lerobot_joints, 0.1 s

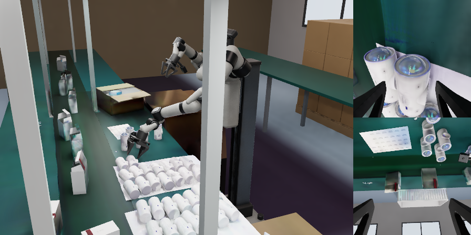R joints 48 78 111 -140 22 -67 -90, 281 -248 385, 58 2 -81, 0 100 3, 89. L joints -43 14 -66 -69 -25 51 -34, 573 110 56, 48 16 -86, -87 -2 -49, 60. Camera 905 1708 853, -32 -88 -34, -94 34 0
{"right_j1.pos": 47.5, "right_j2.pos": 78.0, "right_j3.pos": 111.1, "right_j4.pos": -139.7, "right_j5.pos": 21.9, "right_j6.pos": -66.6, "right_j7.pos": -90.3, "right_grip.pos": 99, "left_j1.pos": -43.3, "left_j2.pos": 14.4, "left_j3.pos": -65.7, "left_j4.pos": -69.0, "left_j5.pos": -25.0, "left_j6.pos": 51.2, "left_j7.pos": -34.2, "left_grip.pos": 66}

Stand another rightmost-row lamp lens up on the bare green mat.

{"right_j1.pos": 47.5, "right_j2.pos": 78.0, "right_j3.pos": 111.1, "right_j4.pos": -139.7, "right_j5.pos": 21.9, "right_j6.pos": -66.6, "right_j7.pos": -90.3, "right_grip.pos": 99, "left_j1.pos": -41.7, "left_j2.pos": 12.0, "left_j3.pos": -63.6, "left_j4.pos": -64.3, "left_j5.pos": -26.6, "left_j6.pos": 47.3, "left_j7.pos": -33.1, "left_grip.pos": 66}
